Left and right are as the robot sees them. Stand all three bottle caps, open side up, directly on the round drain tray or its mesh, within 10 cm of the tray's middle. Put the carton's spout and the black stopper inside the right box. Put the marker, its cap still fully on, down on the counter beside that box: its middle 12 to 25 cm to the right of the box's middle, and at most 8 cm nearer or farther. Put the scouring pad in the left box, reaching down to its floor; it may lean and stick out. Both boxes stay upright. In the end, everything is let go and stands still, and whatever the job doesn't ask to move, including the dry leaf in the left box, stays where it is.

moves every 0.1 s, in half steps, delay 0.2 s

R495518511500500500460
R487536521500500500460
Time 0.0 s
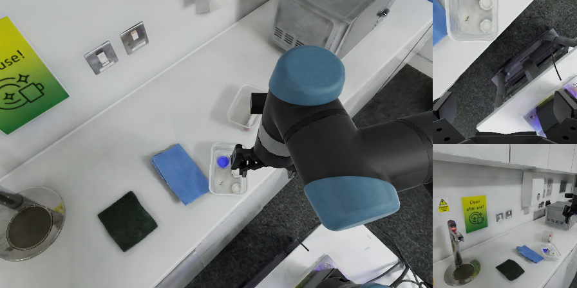C562 R525631302500600500600500499085

R474580545500500500460
R464618566
R454652583498500500460
R446674594498502500460
R442686600498502500470
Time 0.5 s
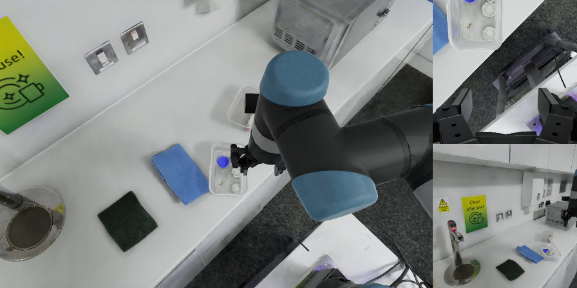C562 R523639307500600501600500499052

R439694601498502500470
R444684596498502500481
R447674588498500500494
R459640570
R467612552
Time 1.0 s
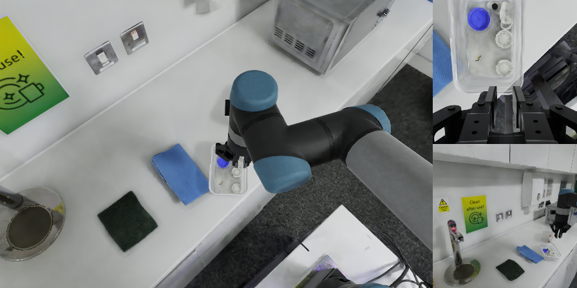C562 R514665323500600501600500498015

R480574532
R488548517
R493526505
R496514502
R498508498
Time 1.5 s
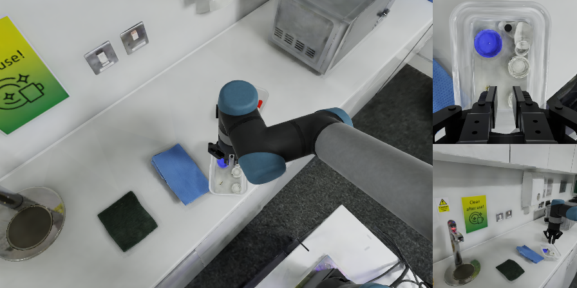C562 R510680331500600500600500498015

R498506498
R498504498
R500504498
R500502498
hold
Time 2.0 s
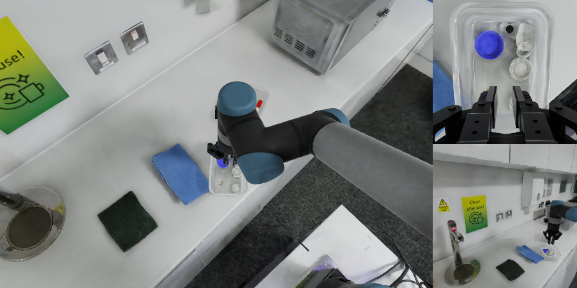C562 R509681331500600500600500498015

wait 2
R500508516
R498518534500502500500
R497554556
R495586574
R496604564
R498614548
R500598530
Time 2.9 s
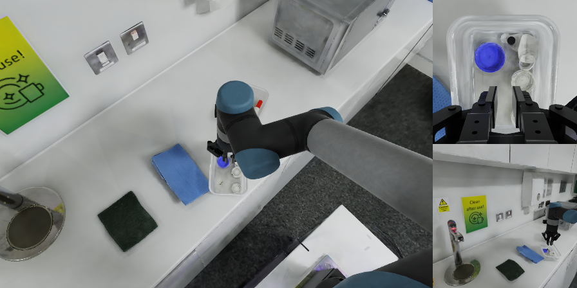C562 R509687336500600499600500498015

R500578518
R501556510
R501538506
R502524504
R502514502
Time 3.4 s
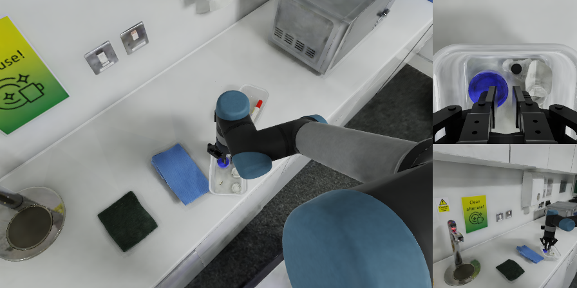C562 R508701341500600500600500497015

R502506502
R502504502
R502502502
hold
hold
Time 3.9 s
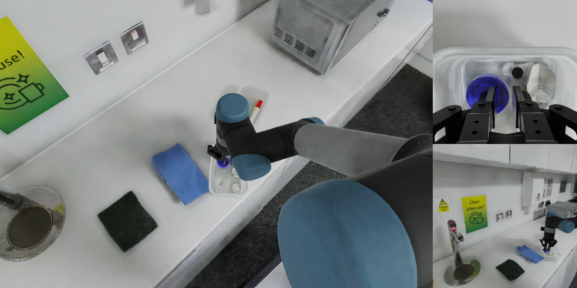C562 R508703341500600500600500497015

R502498500500500500485
R502498500500500500485
R500498500500500500485
hold
R500498498500500500495
R500498500500500500494
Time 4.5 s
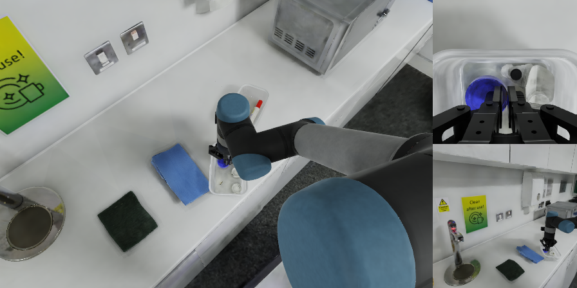C562 R509703341500600500600500497005

R500498500500500500494
R500474500
R500450500
R490408497
R483374494
R438378476
R398392457502500502494
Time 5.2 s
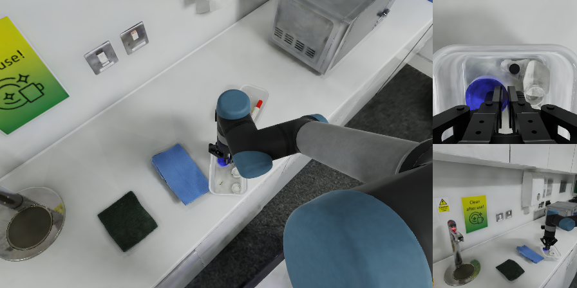C562 R509698341500600499600500497006

R352426438503500504494
R320458424503500506495
R299480413505500511495
R288496408505500513495
R282504405505500513495
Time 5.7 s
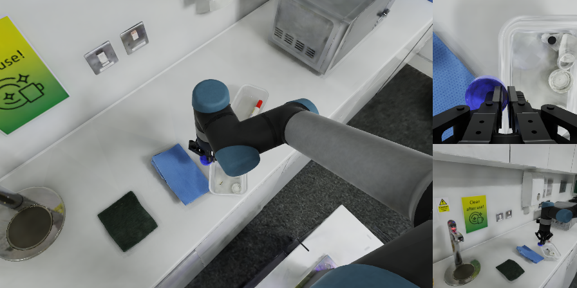C562 R493684334499600500600501497005

R278508402503500512495
R276510402503500512495
R276512400503500512495
R276512400503500512495
R276512400502500514495
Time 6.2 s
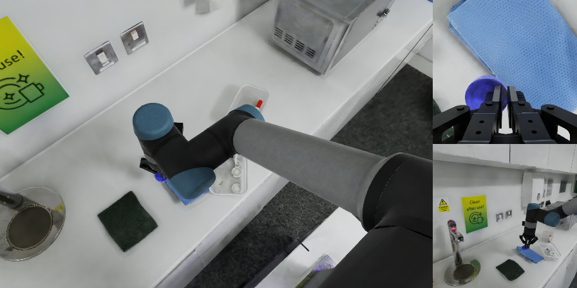C562 R461684320493600502600507497005

R276512400503500512495
R276512400503500512495
R288512406503500510495
R299512411503500508495
R338512428
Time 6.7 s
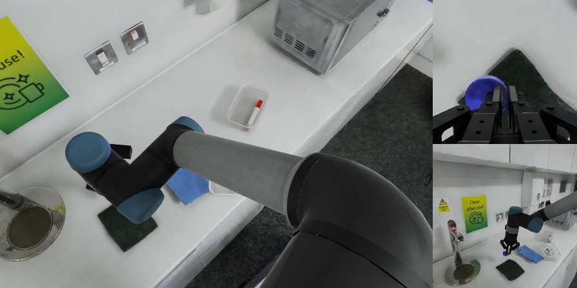C562 R428685306486599503599514497005

R374510442
R416510462
R451508476
R473506487
R487506492
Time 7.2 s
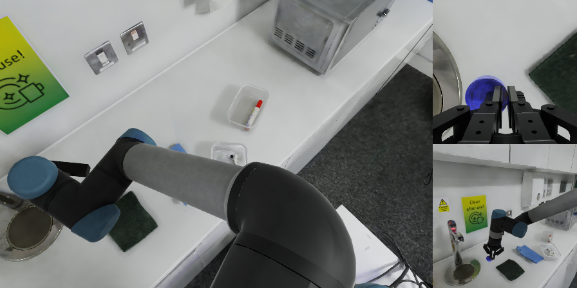C562 R405686296483598504599517498005

R492506497
R494504497
R496504500
hold
hold
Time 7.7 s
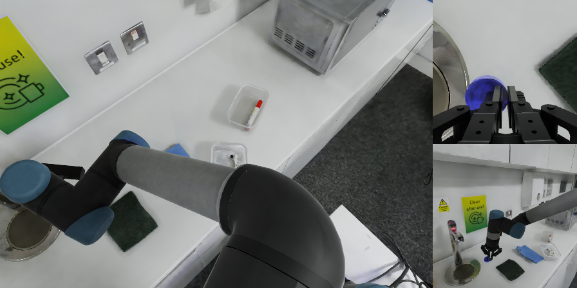C562 R403687294483598504599517498005

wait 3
R483504490
R464510478
R419522452
R381534431
R378556429
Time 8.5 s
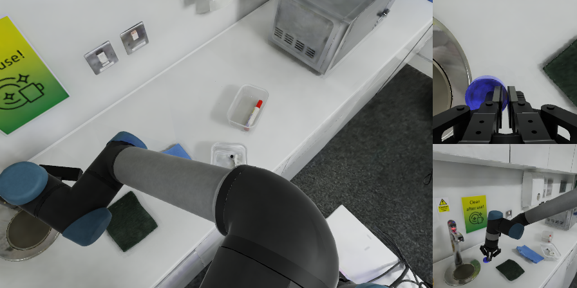C562 R401688293483598504599517498005

R385576432
R417576450
R448572467
R472554482
R485540492
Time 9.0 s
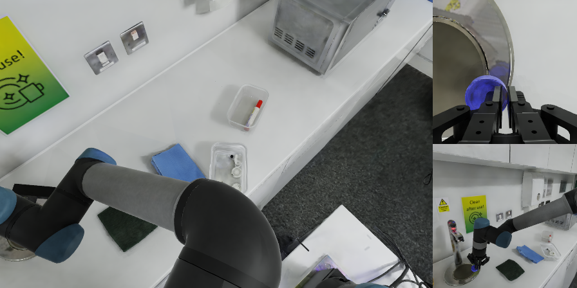C562 R385696284483598504599517498005

R492524497
R496514500
R498508500
hold
hold
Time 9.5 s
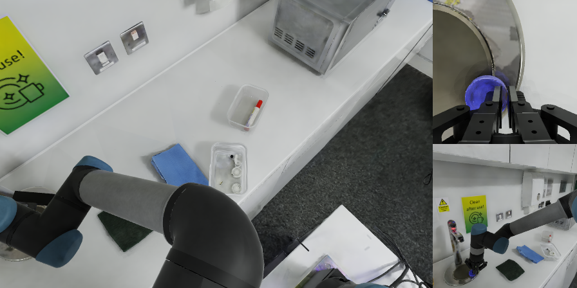C562 R382702283483599504599517498005

R500500500500500500514
R500498500500500500510
R500498498500500500510
R500498498500500500510
R500498500
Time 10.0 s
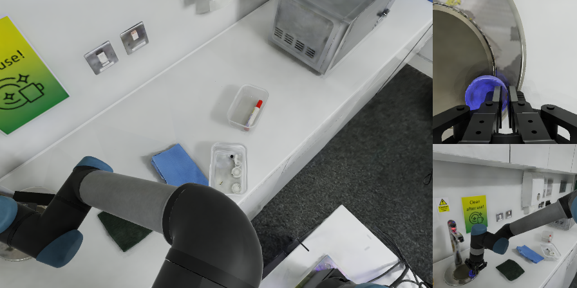C562 R382702283483598505598517498010

R502498500
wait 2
R502476500
R502450500
R531426512
R559406525500500498500
R611416546498500496500
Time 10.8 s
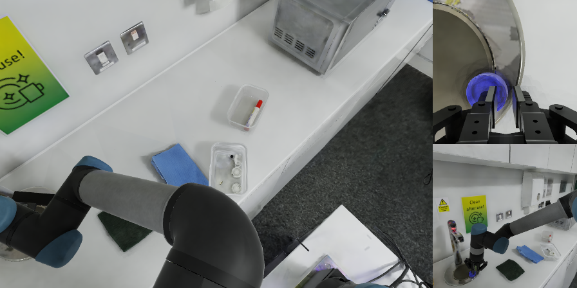C562 R382700282483599504599517498015

R656432561
R689450573497500492500
R710464580497500490500
R720472583498500486500
R725478586498500486500
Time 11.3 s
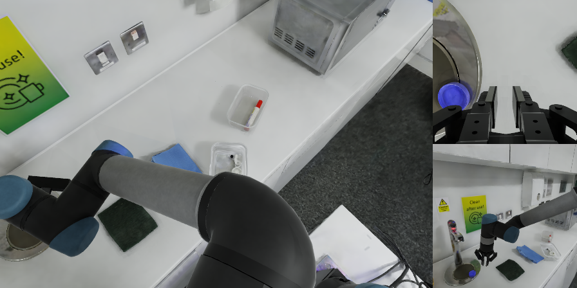C562 R399690289486599504599514497015

R727480586498500484500
R729482586498500484500
R729482586498500484500
R729482586498500484500
R729482586496500481500
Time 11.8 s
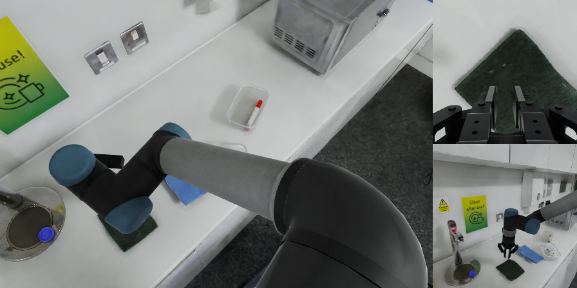C562 R433687302494600503600506497015

R729482584496500481500
R729482584496500481500
R729482584496500483500
R729484584498500486500
R729486584497500488500
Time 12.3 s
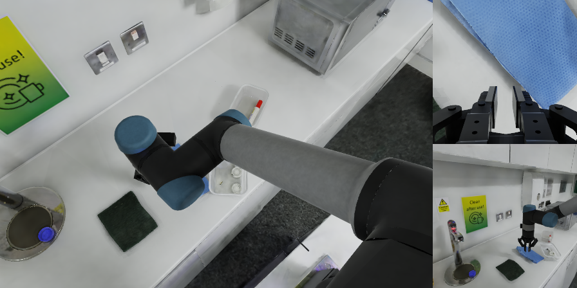C562 R467685316503600501600497497015

R716500579499500490500
R703514573499500492500
R660526558
R622534543
R577526528
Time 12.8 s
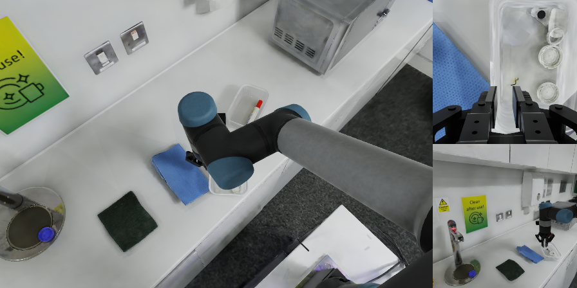C562 R500684328510600500599490498015

R544518515
R523510509
R512504503
R506502503
hold
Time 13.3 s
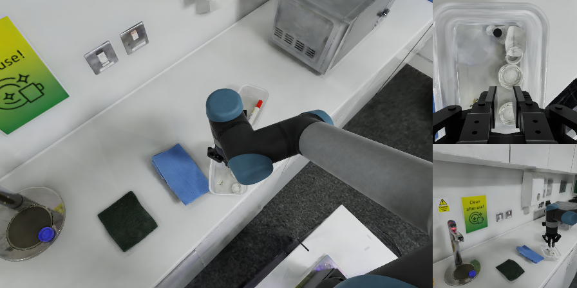C562 R511688332511599500599489498015

hold
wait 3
R498520498
R498540498
R498566498
R498586498
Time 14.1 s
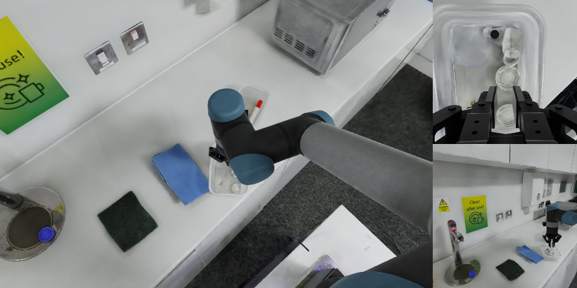C562 R512688333511599500599489498015

R498582498
R498572498
R500552498
R500538498
R500522498
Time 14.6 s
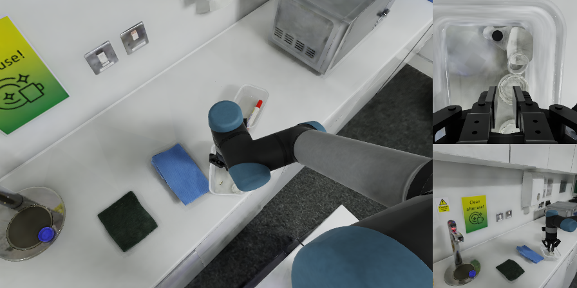C562 R512699333511599500599489497015

R498514498
R498508498
R498504498
hold
hold
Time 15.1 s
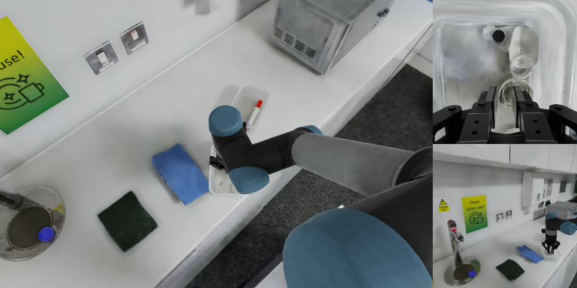C562 R512703333511599500599489497015

hold
R500500500500500500485
R500500500500500500485
R500498500500500500485
hold
R500498500500500500494
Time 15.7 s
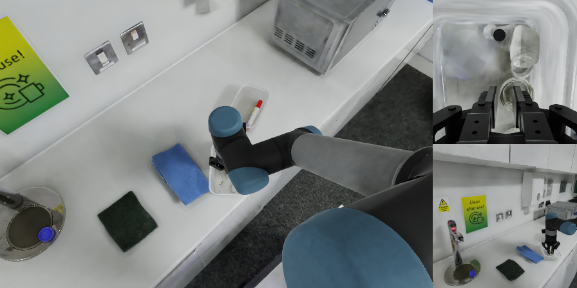C562 R512703332511599500599489498011

R500500500500500500494
R500498500500500500494
R500474500
R500450500
R490408499
R482372498
R433376484
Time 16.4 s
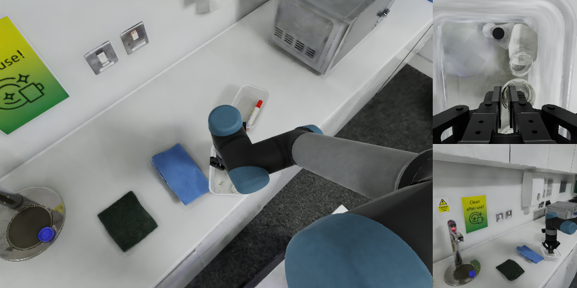C562 R512701332511599499599489498007

R389392470502500504494
R342428457503500506494
R307458446503500510494
R284482439503500512494
R272498434502500514494
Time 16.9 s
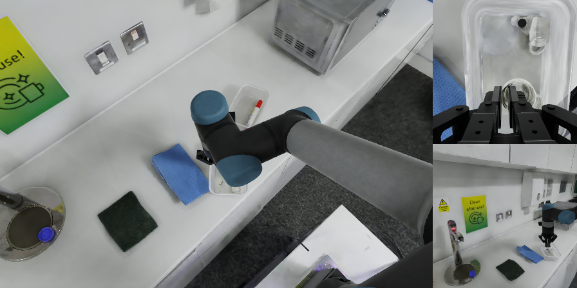C562 R501685329510599500599490498006

R266506433502500516494
R265510431502500516494
R263512431502500516494
R263512431502500516494
R261512431504500519494
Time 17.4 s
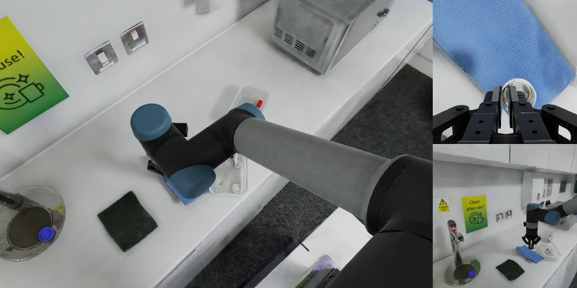C562 R467684320503600501600497497006

R261514431504500519494
R261514431504500519494
R261514431502500518494
R263514431502500518494
R263514431502500516494
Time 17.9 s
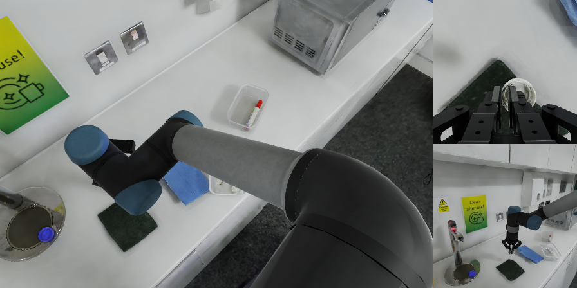C562 R432686310494600503600506497006

R263518431502500514494
R263522431503500512494
R290542438501500510494
R316562443501500508494
R370568460
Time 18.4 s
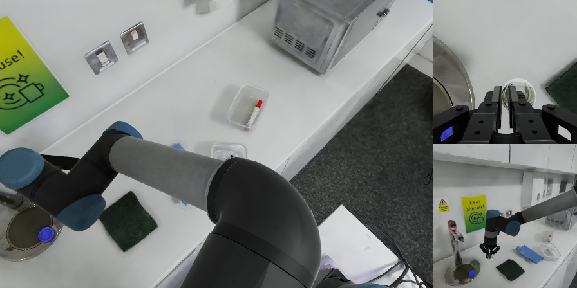C562 R396689300486599504599514498006

R417570474
R454558484
R477544493
R488530497
R494518499
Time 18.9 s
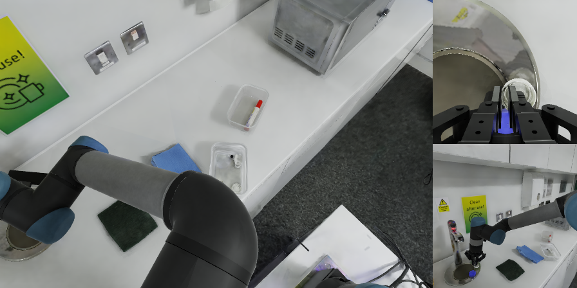C562 R378697294483599504599517498006

R496510502
R496506502
R498504502
hold
hold
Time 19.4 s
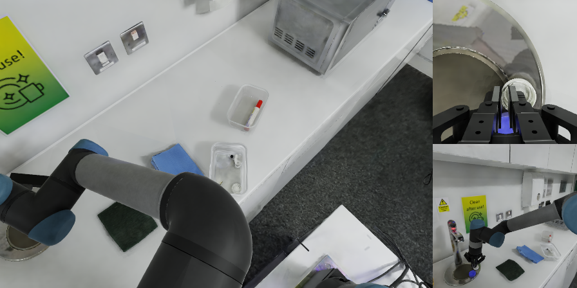C562 R377700293483599504599517498006

hold
R500500500500500500514
R500498500500500500509
R500498500500500500509
R500498500500500500509
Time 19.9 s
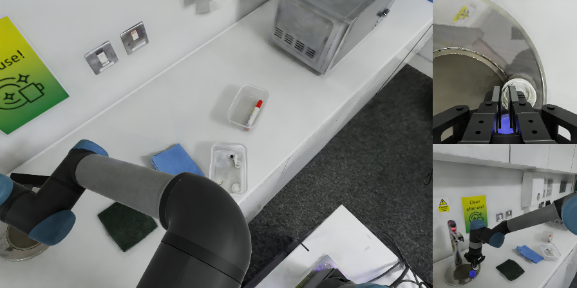C562 R377700294483598504599517498006

hold
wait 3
R502478500
R504456500
R535436514500502498500
R567418526502506496500
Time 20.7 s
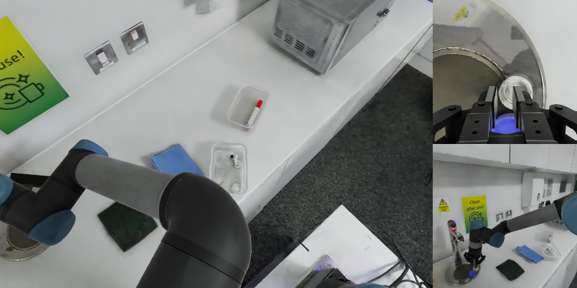C562 R377700294483599504599517498015

R615426546507520491500
R656440561510532487500
R687456571517552478500
R704468577521568472500
R714476580524582467500
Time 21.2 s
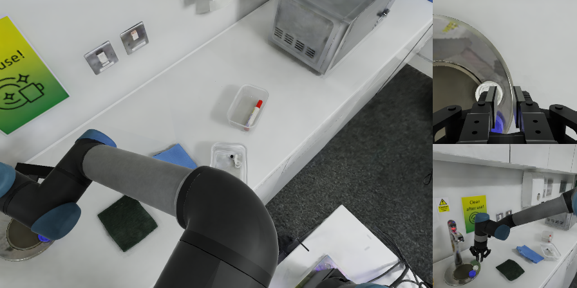C562 R388691298487599507599513491015

R718478583529590463500
R720480583529594461500
R722480581531596459500
R722480581531598459500
R722478579531598459500
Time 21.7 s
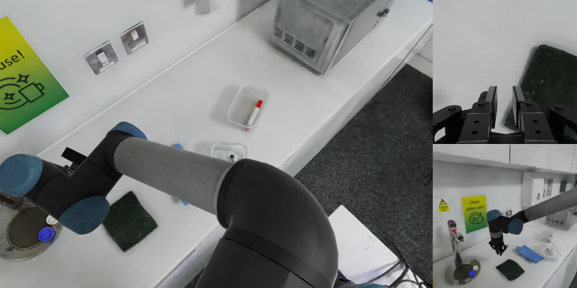C562 R420687310511597520588500453015

R722478579531598459500
R722478579531598459500
R722478577531598459500
R722480577531596461500
R720482577526586465500
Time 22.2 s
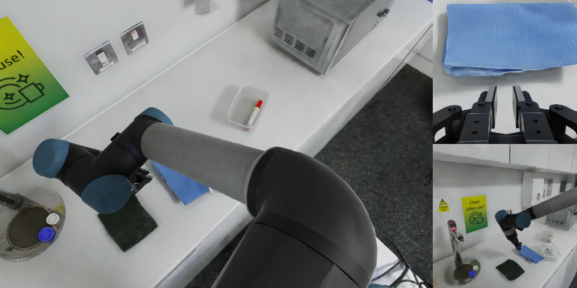C562 R452685322542588521552495415015

R718484577524574469500
R703494571517556476500
R687506565512540483500
R649516550507526489500
R614522538505514495500
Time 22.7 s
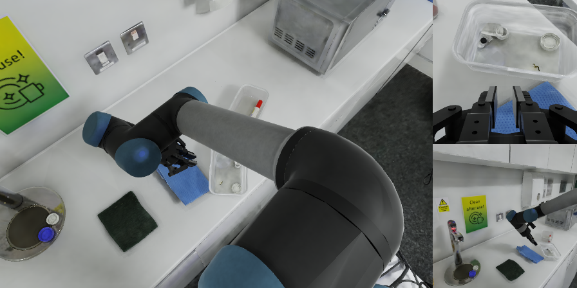C562 R484683334564577509512502401015

R574518523502508496500
R545512514
R523506507
R512502503
R508500501
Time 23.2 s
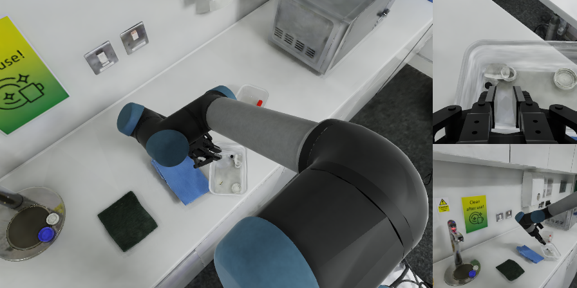C562 R500686339567574506504504400015

R504498500
hold
hold
hold
hold
